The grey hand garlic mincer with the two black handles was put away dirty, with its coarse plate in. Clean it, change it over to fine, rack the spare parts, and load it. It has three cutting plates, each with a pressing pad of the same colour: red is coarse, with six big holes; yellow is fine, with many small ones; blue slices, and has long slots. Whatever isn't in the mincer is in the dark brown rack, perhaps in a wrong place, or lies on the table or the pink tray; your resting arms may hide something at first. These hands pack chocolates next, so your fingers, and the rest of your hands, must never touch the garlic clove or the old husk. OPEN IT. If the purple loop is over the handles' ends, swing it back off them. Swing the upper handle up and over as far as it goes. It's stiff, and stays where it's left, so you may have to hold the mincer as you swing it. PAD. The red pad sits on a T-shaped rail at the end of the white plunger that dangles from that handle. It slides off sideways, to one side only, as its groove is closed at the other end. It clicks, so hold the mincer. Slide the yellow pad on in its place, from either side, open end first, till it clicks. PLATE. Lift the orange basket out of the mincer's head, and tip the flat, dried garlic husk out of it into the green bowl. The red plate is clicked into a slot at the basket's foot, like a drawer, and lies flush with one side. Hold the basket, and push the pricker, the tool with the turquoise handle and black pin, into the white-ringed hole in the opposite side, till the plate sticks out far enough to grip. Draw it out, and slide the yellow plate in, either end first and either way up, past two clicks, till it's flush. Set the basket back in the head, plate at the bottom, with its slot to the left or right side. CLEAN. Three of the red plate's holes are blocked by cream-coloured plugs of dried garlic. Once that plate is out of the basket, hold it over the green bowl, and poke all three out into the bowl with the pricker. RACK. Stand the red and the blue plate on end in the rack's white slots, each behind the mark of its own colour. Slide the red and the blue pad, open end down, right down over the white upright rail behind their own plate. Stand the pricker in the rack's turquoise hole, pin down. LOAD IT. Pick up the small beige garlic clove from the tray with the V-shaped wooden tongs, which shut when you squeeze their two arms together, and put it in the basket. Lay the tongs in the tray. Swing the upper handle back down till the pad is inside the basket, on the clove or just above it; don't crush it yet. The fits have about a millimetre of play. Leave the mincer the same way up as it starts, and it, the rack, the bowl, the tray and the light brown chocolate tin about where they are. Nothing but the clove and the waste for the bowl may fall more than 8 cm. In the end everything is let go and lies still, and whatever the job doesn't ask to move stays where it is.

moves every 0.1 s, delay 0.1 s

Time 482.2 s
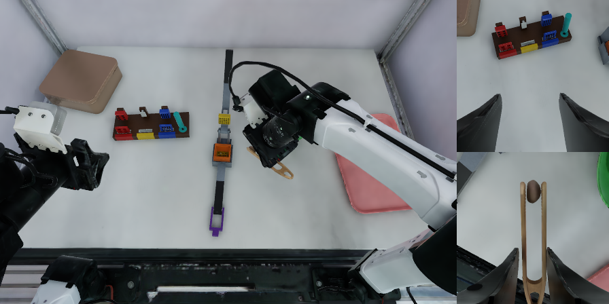C564 R521650317479595523574500568025 L432620307518542589598500480061

R466512519504494503490
R470509517504495503490
R473507515504495502490
R477506512503496502490
R480505510503496502490
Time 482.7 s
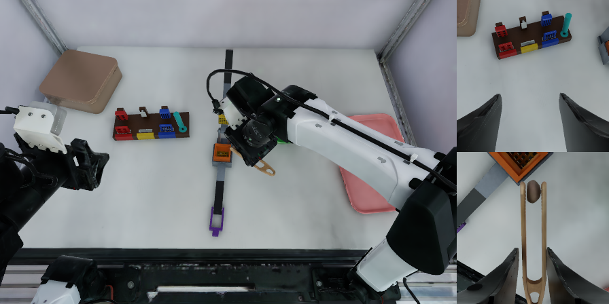C564 R513654320477595523570500571025 L432620307518542589598500480061

R483505510503497502490
R483505510503497502490
R482505510503497502490
R482505509502496502490
R482505509502496502490
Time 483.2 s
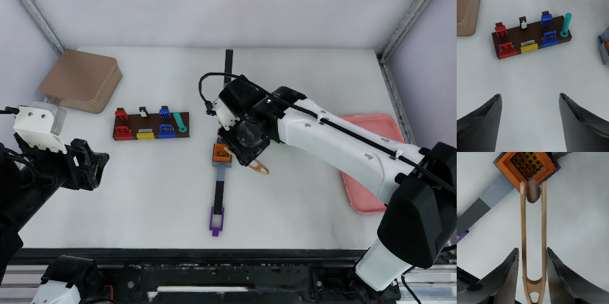C564 R510656321476594523568500573025 L432620307518542589598500480061

R485503508502497502490
R487502507502498502490
R489501506502498502490
R490501506
R490500506
R490501506
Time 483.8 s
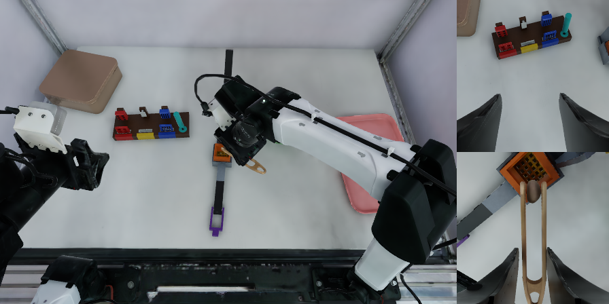C564 R508657322475594523567499574025 L432620307518542589598500480061

R491501505
R494501503
R497500501
hold
hold
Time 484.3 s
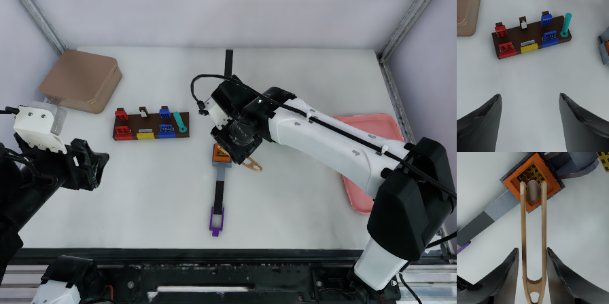C564 R506657323474593524566499575025 L432620307518542589598500480061

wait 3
R500504499499500498490
R500508498498501497490
R500510498498501497490
R502512498498501497490
R503511499499501497490
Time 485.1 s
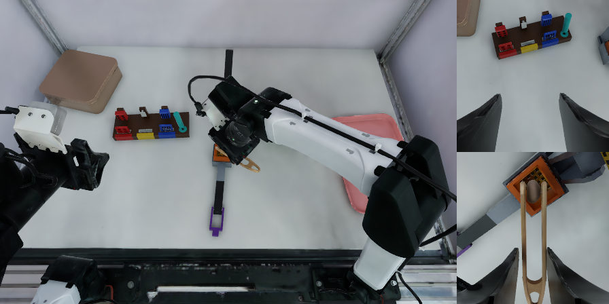C564 R505659323474594523565499576025 L432620307518542589598500480061

R504511499
R504511499
R504509499
R506509497
R507510496499502497490
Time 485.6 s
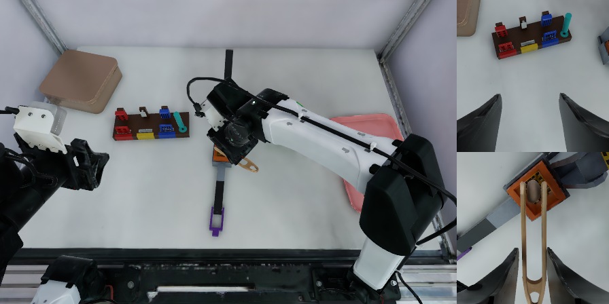C564 R504659324474594523565499576025 L432620307518542589598500480061

R507510496498502497490
R507510496498502497490
R507509496498501497490
R506507496499501498490
R504504498
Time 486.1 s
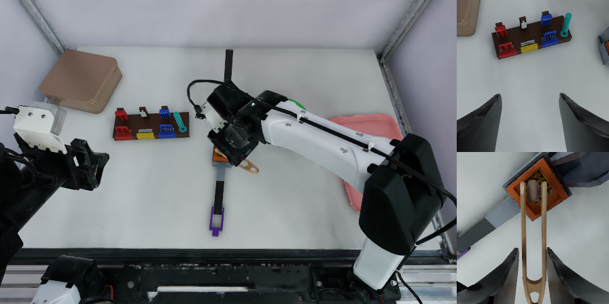C564 R504661323475594522565500576025 L432620307518542589598500480061

R502501500
R500498502
R500497502
R500497501
R500497501
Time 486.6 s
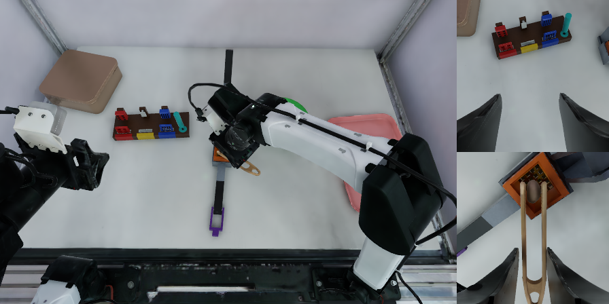C564 R505663323476595522565499576025 L432620307518542589598500480061

R500497501
R500497501
R500498500
R500498501
R500498500
R500498500
R500498500
R500498500
R500498500
R500498500
R500498500
hold
R500498500500500500514
hold
R500498500500500500496
R500498500500500500487
R500498500500500500490
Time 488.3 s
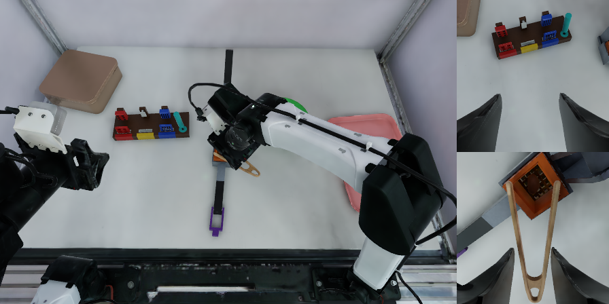C564 R505663323476595522566499576026 L432620307518542589598500480061

hold
hold
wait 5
R502486501
R503473502500501500500
R509465503500503501500
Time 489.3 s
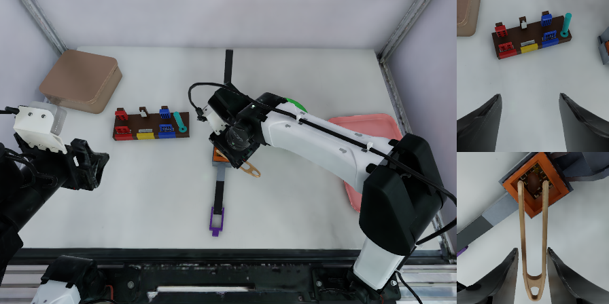C564 R505660322476595522566499576026 L432620307518542589598500480061

R515464502501504502500
R530466499500506502500
R540468499500509502500
R552465500500511503500
R559464499500513503500
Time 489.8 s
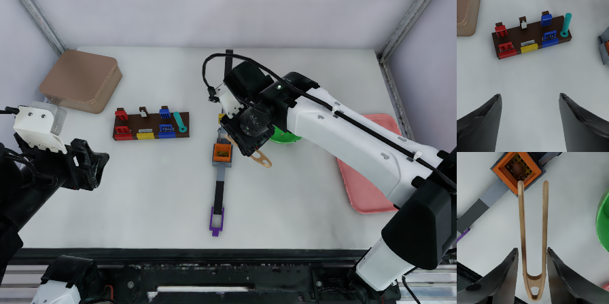C564 R513645325474592528571498570026 L432620307518542589598500480061

R568472496499514503500
R571482494498514503500
R555498492497509502500
R536507493496504501500
R514514494495499500500
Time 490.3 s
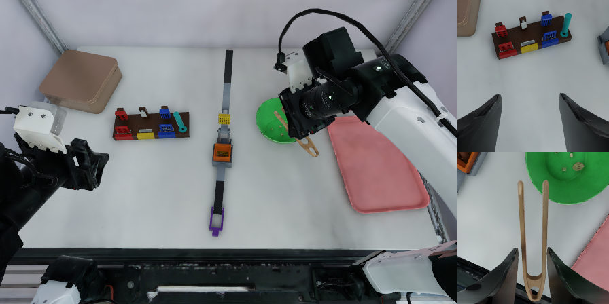C564 R540630327477588541586499551026 L432620307518542589598500480061

R502516495494496500500
R500516496495496500500
R499515497495496500500
R503515497496497500500
R508514498497499500500
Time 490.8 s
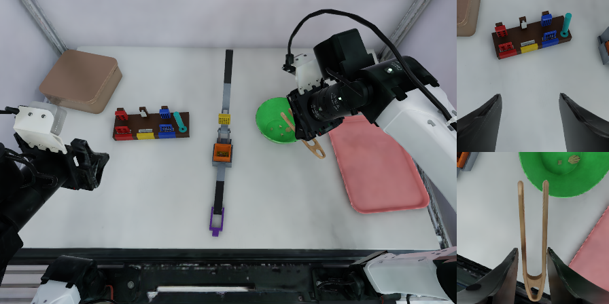C564 R542630326476589540586500551026 L432620307518542589598500480061

R531517500499504501500
R551518502502509503500
R561521505504511503500
R557521508506509504500
R531517510506503503500
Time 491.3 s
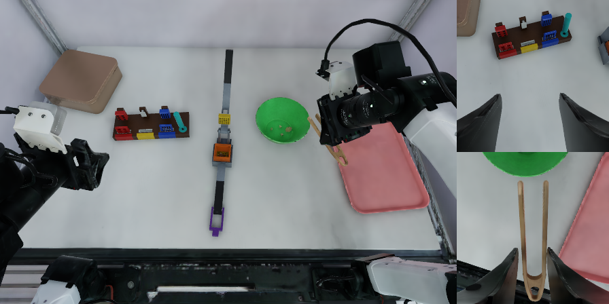C564 R560634324482589543593501537026 L432620307518542589598500480061

R512515511504498503500
R497510510503494502500
R495509509502494502500
R496510507501495502500
R497511506500496502500
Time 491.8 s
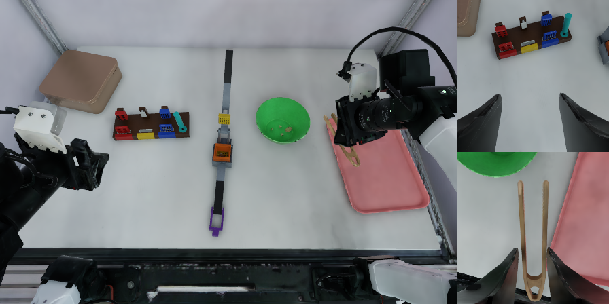C564 R566636325483586547594500533026 L432620307518542589598500480061

R505515506501498502500
R512518506501500501500
R532533507503504501500
R547543509506507502500
R555555511507509501500
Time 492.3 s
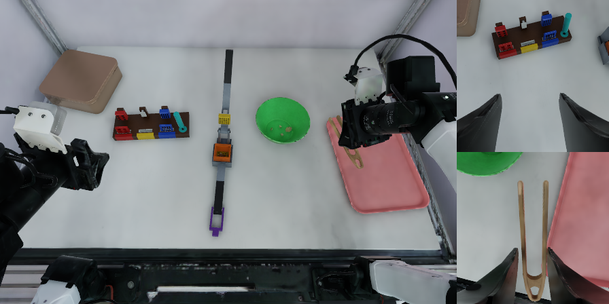C564 R573641325485586549596501528026 L432620307518542589598500480061

R554559514509508501500
R544556519511504500500
R539554521511502500500
R531548521510501500500
R527542519509500499500
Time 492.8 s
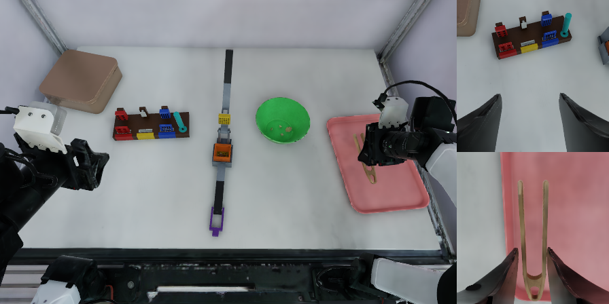C564 R593661325494584554599500511026 L432620307518542589598500480061

R521534517508499499500
R518531514507499499500
R511523511506498500500
R504518507504497501500
R499513506503496501500
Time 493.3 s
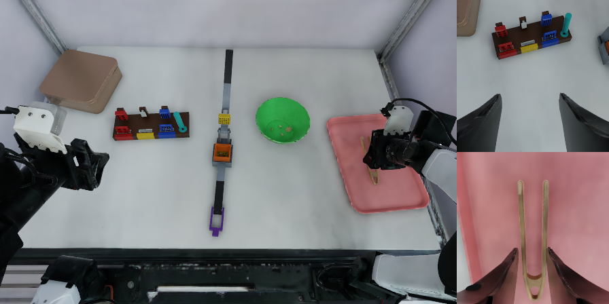C564 R602670328498580560600498506026 L432620307518542589598500480061

R497512504502495501500
R497514502500495502500
R496515500499496502500
R496513499499497502500
R497508499
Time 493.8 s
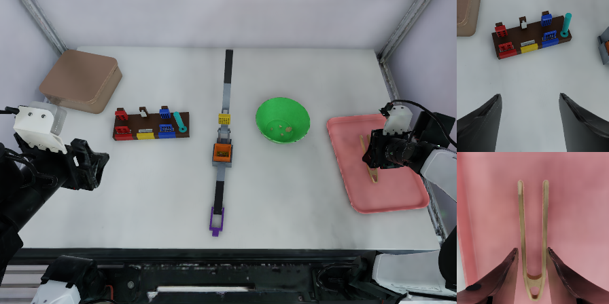C564 R601672329496579561600498508026 L432620307518542589598500480061

R499502501
R501499502
hold
hold
hold
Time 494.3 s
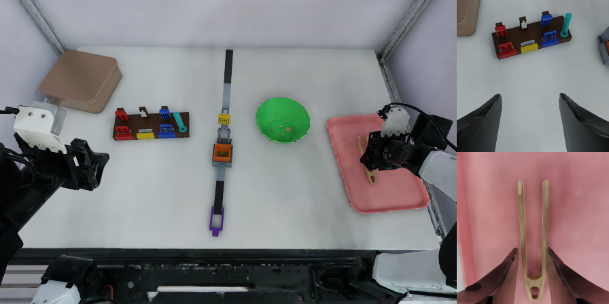C564 R601673330495579561600499510026 L432620307518542589598500480061

hold
R499503499
R499506499499500500500
R498508500
R498510499498500500500
R499510499
R500509499
R500507498
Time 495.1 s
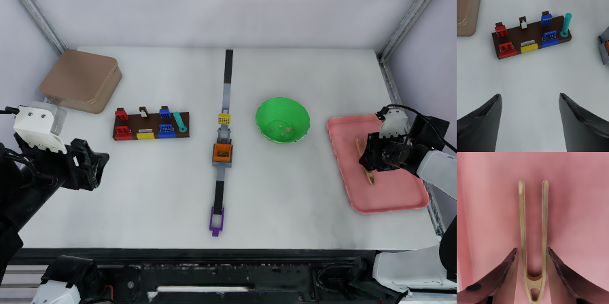C564 R601676330494579561600499510026 L432620307518542589598500480061

R499505498
R499503498
R499503498
R499503498
R499503498
R499503498
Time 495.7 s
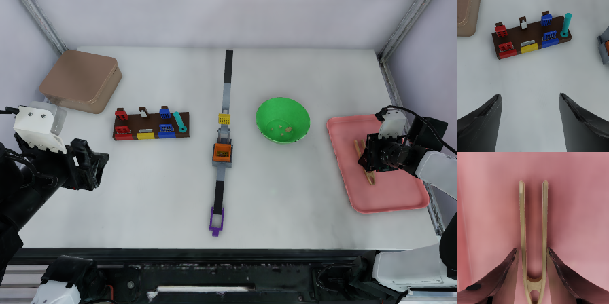C564 R601676330495579561600499510026 L432620307518542589598500480061

R500502498
R500502498
hold
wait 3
R500501499499500500532 L512514496498515502523
R500501499499500500532 L524529493496529504523
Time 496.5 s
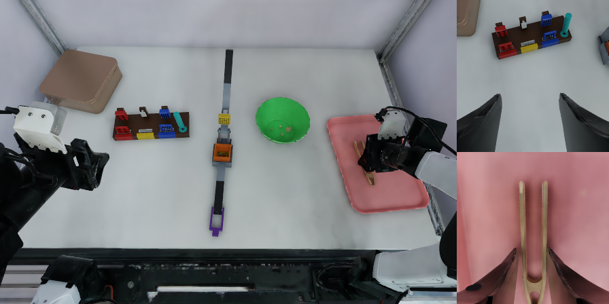C564 R601677329495580560600499510030 L433620307519542589598500480064

R500500499499500500523 L539546493495544505516
L550556495494553505500
R500491494 L547542498497547503500
R501483489 L538525500501536500500
R497478489 L524506499505523498500
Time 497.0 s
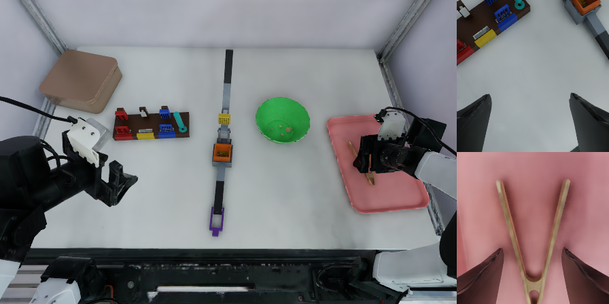C564 R601678328496581559600499509057 L444637306550554568581499441084

R493472493502499499500 L516497499507515498500
R489473499503499498500 L511498499505510498500
R488476502 L509501498503508498500
R482475507502500498500 L520513502501517497500
R480471510503502497500 L532526506500526497500
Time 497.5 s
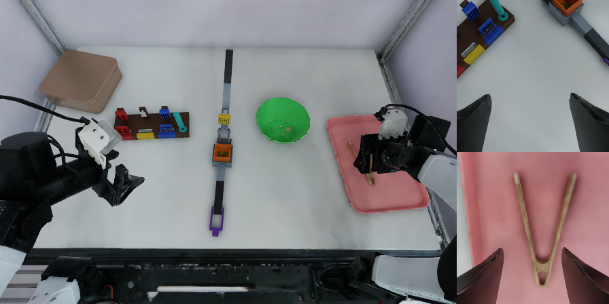C564 R598671326496580559599497511057 L447637307559550564572502431084

R474459517505503496492 L543534511500534495500
R471448523508504494492 L548538513500537494500
R463437529510505493494 L537521509504529493500
R457434530511506493500 L525504504508520493500
R451435530511508494500 L515491500510513493500
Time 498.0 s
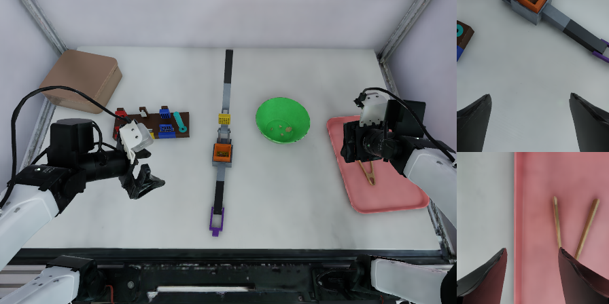C564 R583660332498578562598490515050 L459651312576552539548494413084

R449438530512509494500 L511492498507509494500
R462451524511511495500 L510497496503508495500
R474465520509511497500 L510501495501508496500
R494480512505511498500 L523512502500516494500
R503485508503509499500 L535522509501523491500
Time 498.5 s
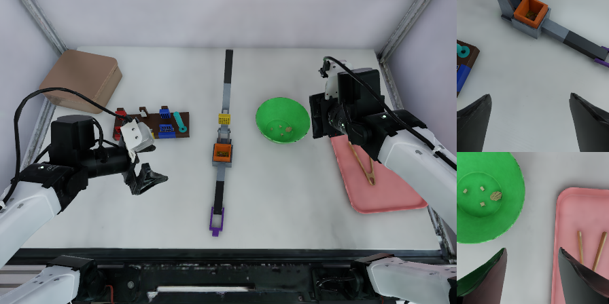C564 R562644341504571571597482513050 L462650314581546537541500409084

R505484507504507500500 L542524516502527489500
R503483507505505500500 L543516522505527487500
R499483509505504501500 L538498524510523486500
R496482510505504501500 L535493522511520486500
R478474518509504500500 L528494514508517487500
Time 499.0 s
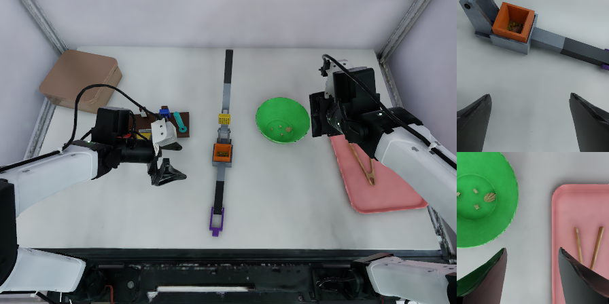C564 R563644341508571570598480509050 L473662321590542515519494402084

R460466526513504500500 L524496509506515488500
R443461534517505500500 L520496506504513490500
R438459539520506502500 L517496504503511491500
R454463536519508503500 L516495503502510492500
R471467530517509504500 L514496502502510492500
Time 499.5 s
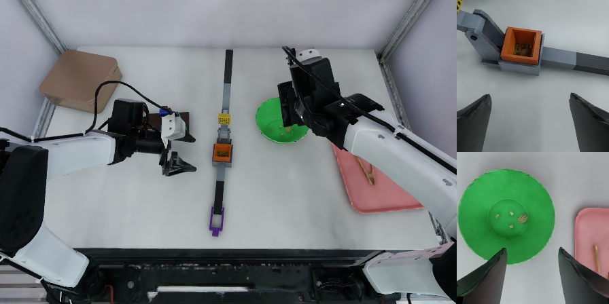C564 R544639348507564576597477510050 L480664327594534507508498400084

R490470522514509504500 L514497501501510493500
R497472517512508504500 L513497500500509493500
R499474514510506504500 L512497499500509493500
R497476512509505504500 L512498498499509493500
R492477514509504504500 L511498498500509493500
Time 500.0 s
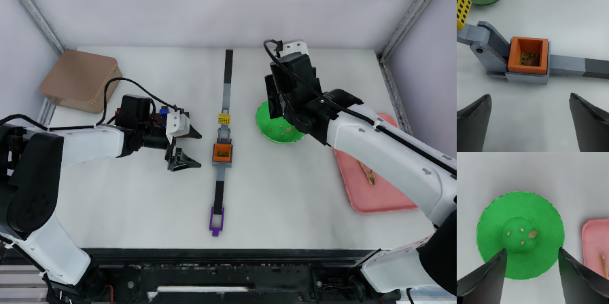C564 R539636352511559580597477504050 L483665330595531502502500400084

R488477515510504504500 L511498498500508493500
R467475525515504506500 L511498497499508494500
R449474534520504509500 L511498498499508494500
R436476540523505512500 L510496497499507494500
R434479542524506514500 L507496494498506495500
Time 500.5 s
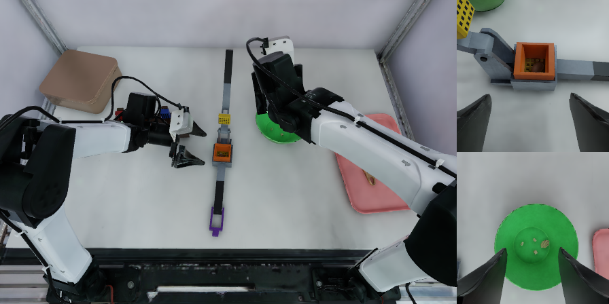C564 R529636357510553584597478502050 L486667333596529498498501400084

R445481539523507515500 L504496492498506495500
R453479537523507515500 L504496492498505495500
R462478532521507515500 L504496492498505496500
R466475529520506515500 L503496492497505496500
R469475526518506514500 L503497493497504496500
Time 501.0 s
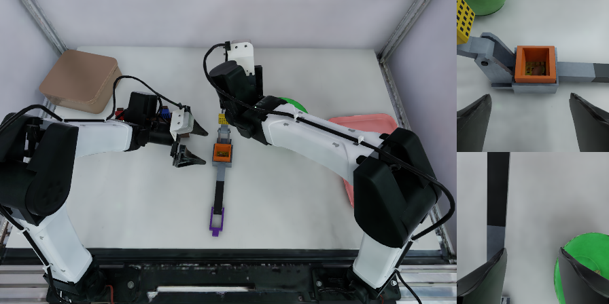C564 R509642366507540591599486498050 L487666332596527497496502400084

R471475524516505513500 L502499494497503498500
R480474519514505511500 L501500495498502499500
R488474514511504509500 L500500497
R495474510509504508500
R497474509508503507500
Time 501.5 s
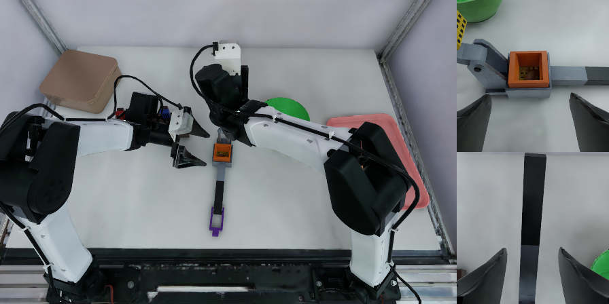C564 R501642371507532595600492496050 L488665331597524493492500400084

R497476508507503507500
R497476508507503506500
R498479507506503506500
R499485505504502504500
R500494502
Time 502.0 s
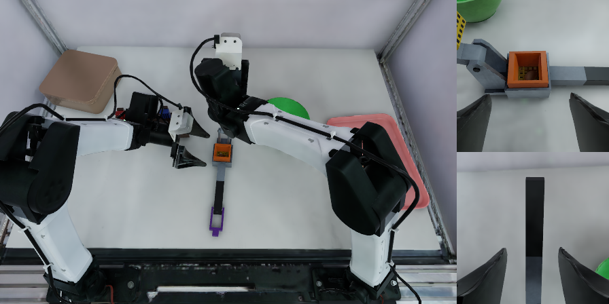C564 R500637373507526596600498493050 L488665331597524492492500400084

hold
hold
hold
R502503508 L504506500
R504504515 L507511500
R505506520 L509514500
